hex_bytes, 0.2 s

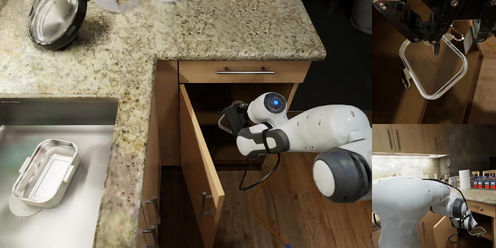R 228 961 780, -12 87 48, 36 49 -80, 40. Camera 624, 0 78 63, 100 0 0

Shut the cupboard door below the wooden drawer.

8007F57FC80D7FE7FF8BB
